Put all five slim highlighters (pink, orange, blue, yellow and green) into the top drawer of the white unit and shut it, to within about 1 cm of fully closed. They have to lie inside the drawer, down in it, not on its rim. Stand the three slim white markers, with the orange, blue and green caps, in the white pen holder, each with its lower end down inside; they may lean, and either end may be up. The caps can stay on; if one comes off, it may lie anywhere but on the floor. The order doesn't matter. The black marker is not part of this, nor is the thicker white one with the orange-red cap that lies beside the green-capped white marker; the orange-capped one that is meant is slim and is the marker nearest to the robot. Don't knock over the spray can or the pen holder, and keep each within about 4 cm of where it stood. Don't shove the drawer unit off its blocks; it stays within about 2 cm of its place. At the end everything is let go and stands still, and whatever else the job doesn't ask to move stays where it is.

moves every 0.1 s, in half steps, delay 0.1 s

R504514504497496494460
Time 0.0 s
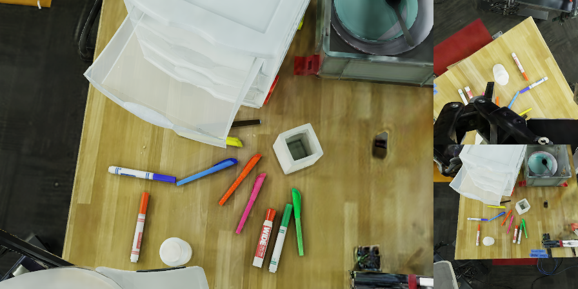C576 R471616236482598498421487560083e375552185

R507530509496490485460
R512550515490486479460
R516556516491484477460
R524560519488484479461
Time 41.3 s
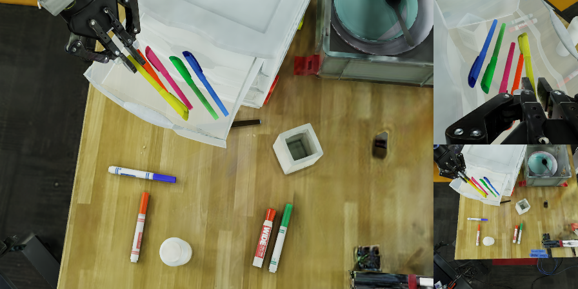C576 R470663323551571452432500426009e397575247

R500498498500500500515
R500498500500500500515
R498498500500500500514
R498498500500500500506
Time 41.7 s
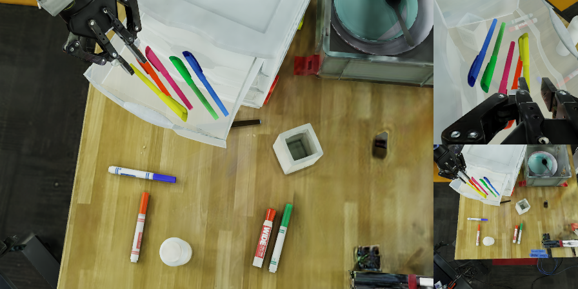C576 R470663323551571452432500426020e397575247

hold
hold
hold
hold
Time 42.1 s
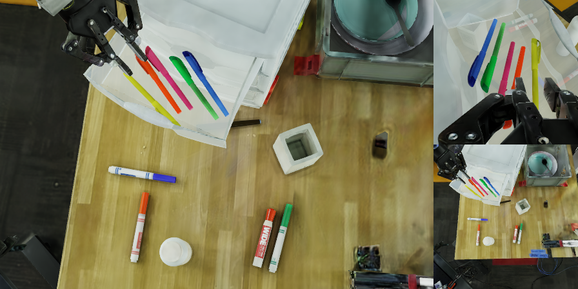C576 R470663323551571452432500426024e397575247

hold
R500480498
R500462498502500500500
R499442488510508503500
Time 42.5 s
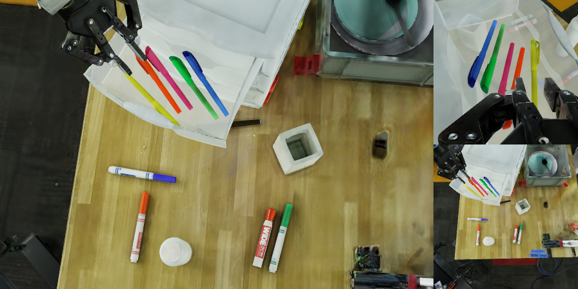C576 R470661322551571453432500426024e397574246

R499442478518514504500
R502470462529526507500
R499502452539534509500
R500514448543538511500
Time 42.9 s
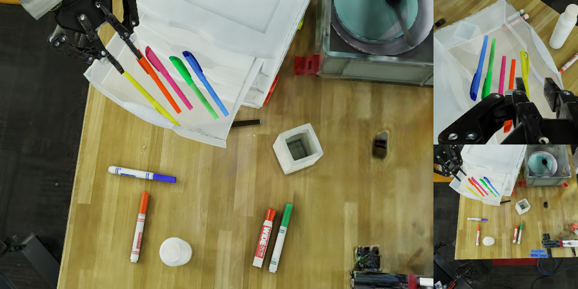C576 R469651317542580458422508438024e395567237

R498502447545538509500
R494496449545540511500
R494504447543540511500
R498518449543540511500
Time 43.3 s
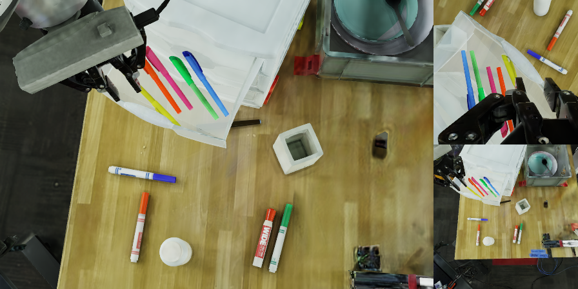C576 R469651306525594476407517468024e392558221

R497522453543540509500
R497526457543540509476
R499528460543540509476
R505538474543542509479
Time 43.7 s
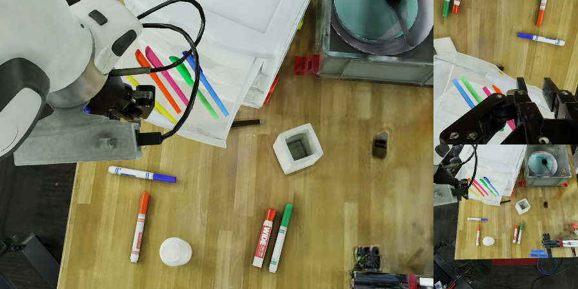C576 R469655296515599500401515503016e387553207

R508546485543542507489
R512548499536536506500
R511544505532530504500
R509526509520520502500
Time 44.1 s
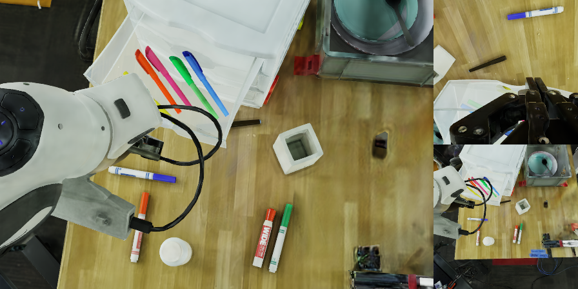C576 R471664293513596524406504534000e385552202

R507518507514512502500
R501506506504504500500
R502500504
hold
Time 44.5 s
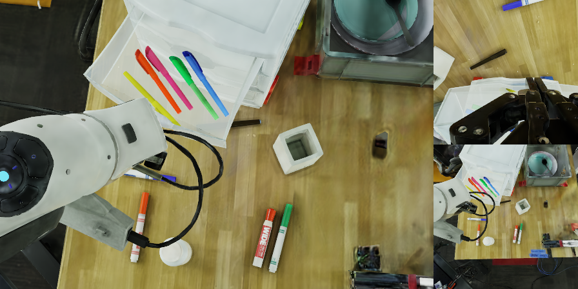C576 R472667294514594531409500542000e386553203

hold
hold
R508500517
R514500532
R528502558
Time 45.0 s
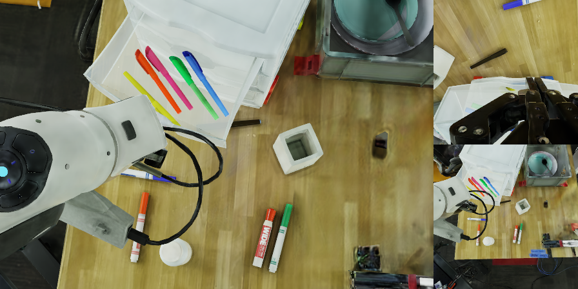C576 R473667296515594531409500542000e387553205

R534504570
R537500579
R535500579
R536500577
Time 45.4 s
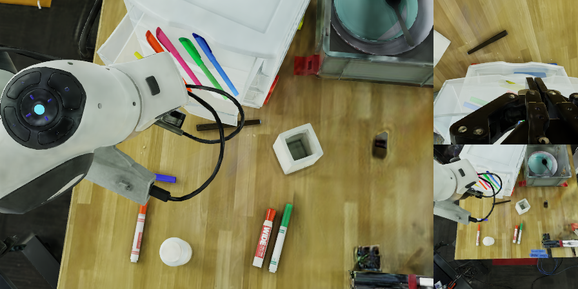C576 R479667309515594531409500542000e394556215

R535500579
R535500579
R535500579
R526498555
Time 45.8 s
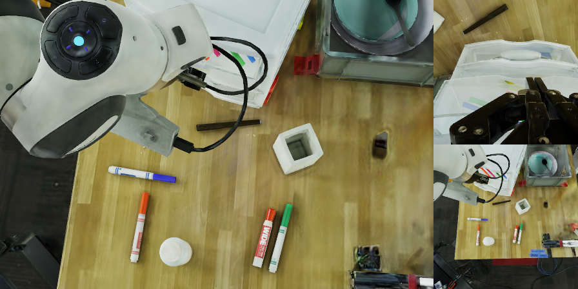C576 R486667325515594531409500542000e400562225

R516498534
R507498513
R507500513
R505502511
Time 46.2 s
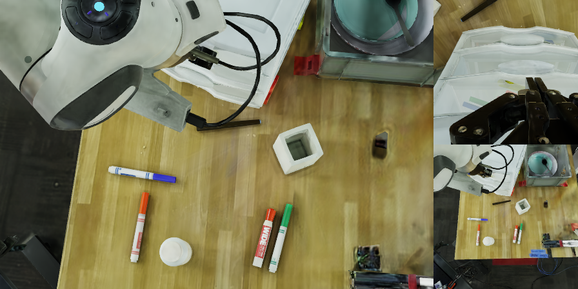C576 R489667331514594531409500542000e404565229

R501502506
R502498504
R502496504
R502496504
R502496504
R502496504
R502498504
hold
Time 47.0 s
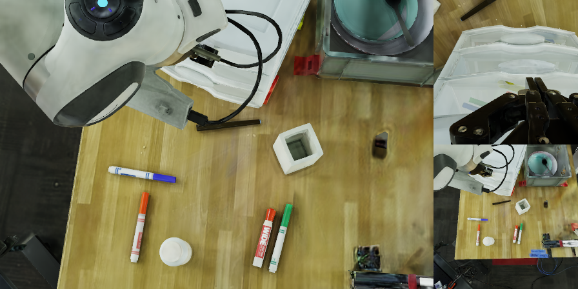C576 R489667332514594530409500542000e404565230

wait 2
R498502486
R493504471
R503518438502498502500
R512536411
R540558394500494502500
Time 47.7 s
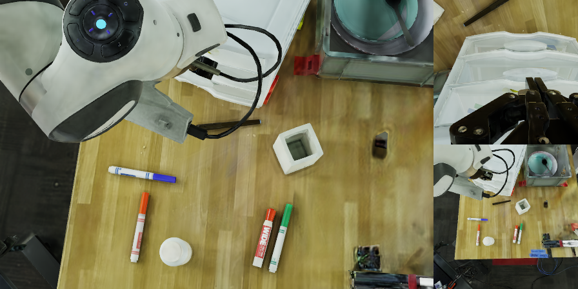C576 R490669324514594531409500541000e404564227

R550566397500492502500
R550568397502494504526
R551566391502494502526
R545564390502494500523
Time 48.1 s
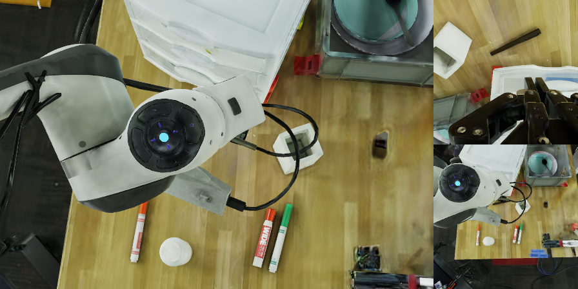C576 R501681303512594532407499538007e409564223

R544566394502494500514
R548568395502494502505
R550568395504494500500
R548564395504494500500
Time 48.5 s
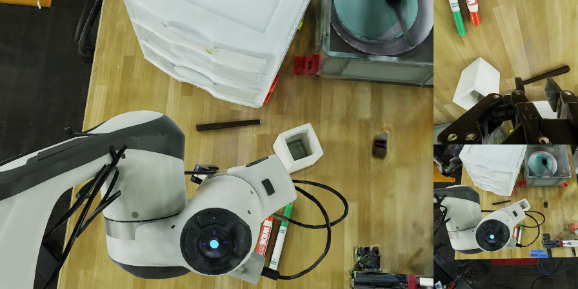C576 R512694281511594533406499534025e418568219

R546564395504494498500
R546564397504492498500
R548566397506494499500
R540558410506494499500
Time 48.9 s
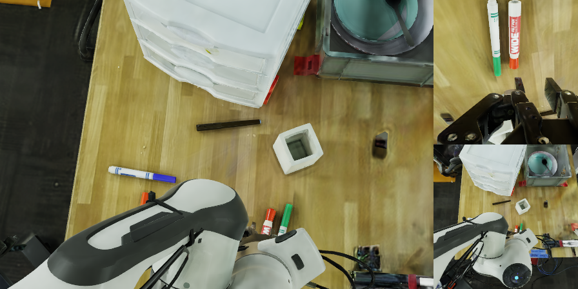C576 R523707258511593536405500530025e428573213

R533548425506494499500
R517530456
R509520471
R499510490
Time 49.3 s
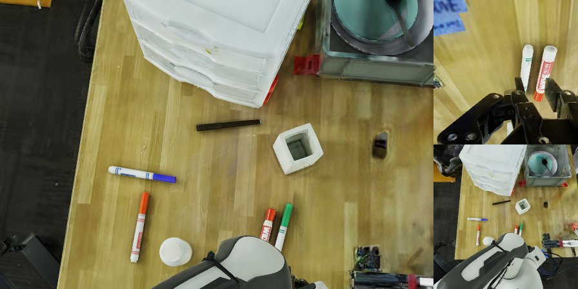C576 R530715244511592539404500528025e436579207

R494506497
R494504497
R494502497
R494504497
R494502497
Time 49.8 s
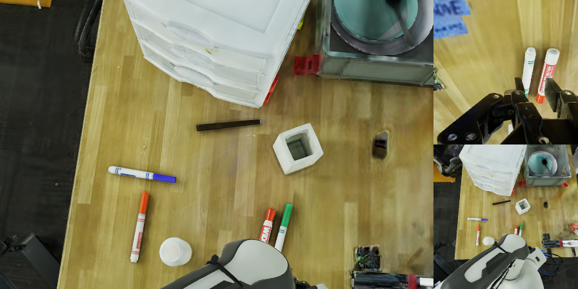C576 R530716244511592539404500528025e436580207

R496502500
hold
hold
R501524510
R504550521
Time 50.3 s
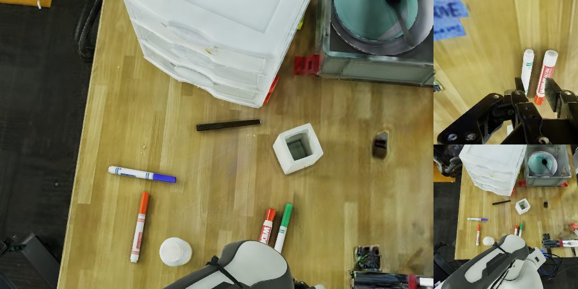C576 R530717244510592539404499528025e437581207

R511572527
R515572528
R512544521
R507526513
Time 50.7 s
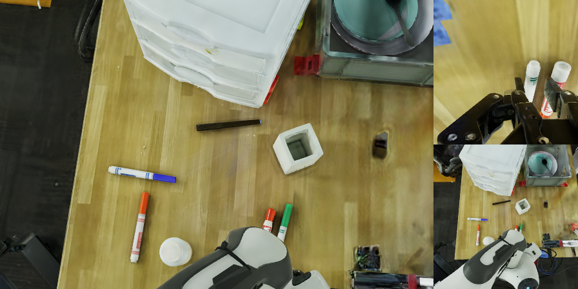C576 R531729249510592539404499527025e442588209

R503510506
R504508504
R504506502500500498474
R504504502500500498474
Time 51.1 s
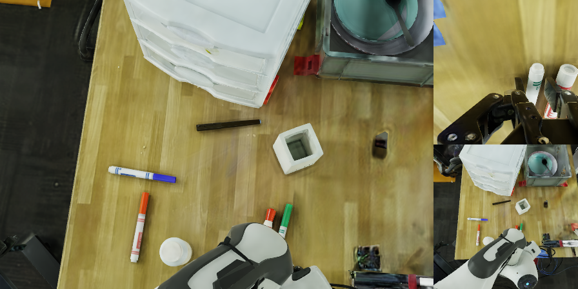C576 R531732250510592539404499527024e444591210

R502504500500500498477
R500504500500500500486
R500504500500502500486
R500504500500502500486
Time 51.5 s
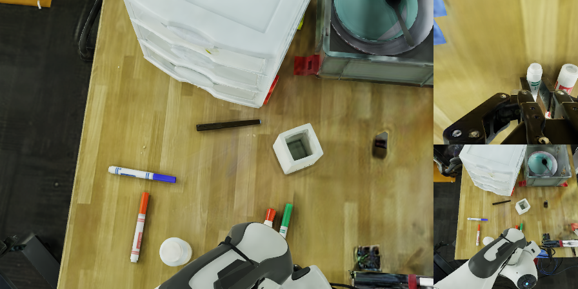C576 R532732250511591539404500527014e444591210

hold
hold
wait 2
R500486502500504504490
R502468502501506506490
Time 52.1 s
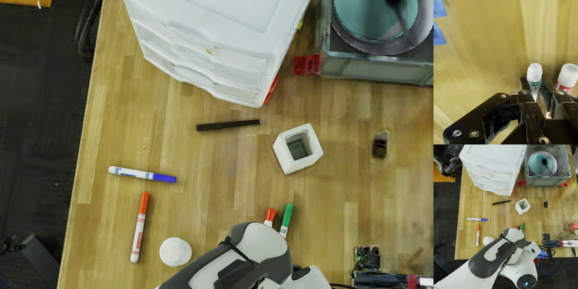C576 R532732250511591539404499529014e444591210

R506444517502520516490
R509432527505532527490
R510440539504538535490
R511448542504542537490
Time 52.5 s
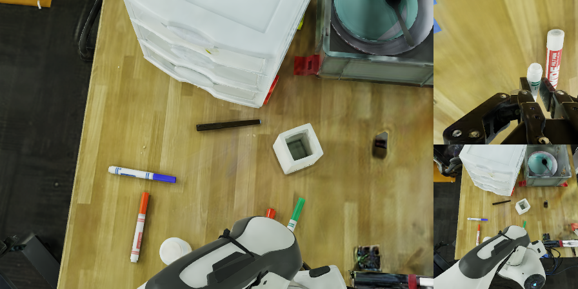C576 R533722255505591541412485545014e441587212

R510450539504544537490
R507446543504546539490
R503446543504546539490
R503446543504546539490
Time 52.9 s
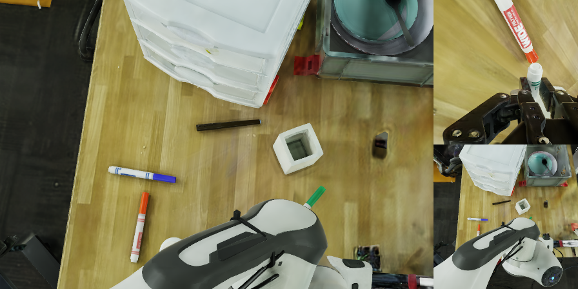C576 R534711264495589544439462569014e439587216

R503448543504546539490
R503448545505546541490
R503446545503546541490
R505448545504546539490
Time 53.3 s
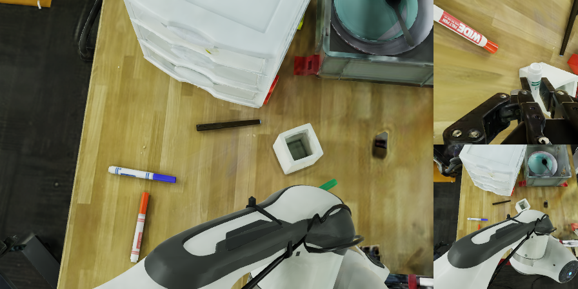C576 R534701273486585551480447582014e439588218

R505448545504546539490
R507450547503546541490
R507454543503544541490
R509454545505544541490
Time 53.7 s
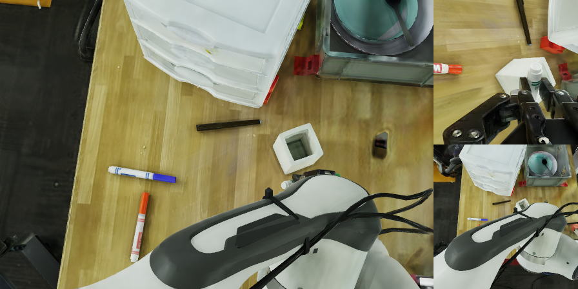C576 R535691282481578559524445580014e440589219

R509458545505544541490
R509458543505544543490
R509462543507542543490
R509466545507542543490
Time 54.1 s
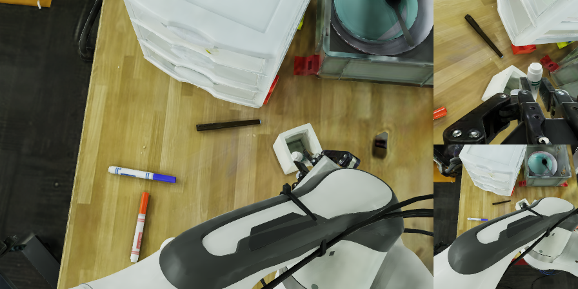C576 R537682291479569569564456563014e442592219

R513472544507542543490
R515472544507542543490
R519474544507542543490
R521478545507544541490
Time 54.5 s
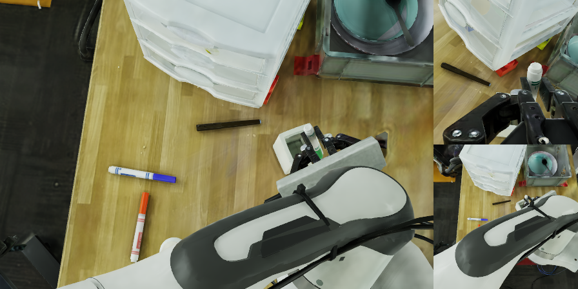C576 R540677300482559579591479536014e443594220

R520488540506538537490
R516496534504532533490
R511502523504520521490
R508506515503512510490
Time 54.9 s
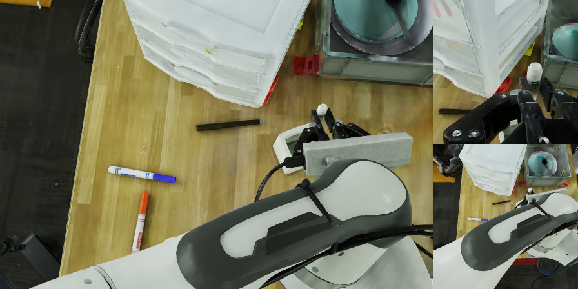C576 R543676308489552585599503511014e443596221

R501504506501506506490
hold
R500494502
R500494500
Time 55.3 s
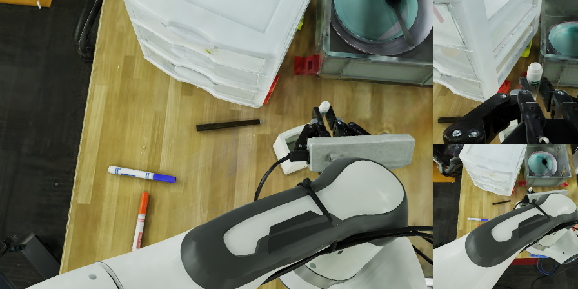C576 R544677309491551586600507507014e444597222

R500494500
hold
hold
hold
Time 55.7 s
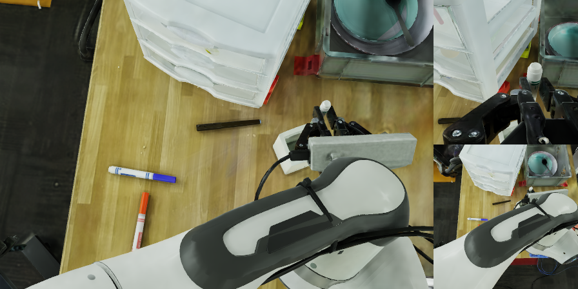C576 R544676309491551586600507507014e444597222

hold
R498518500
R500536500
R502568502
R504584502
R504590504
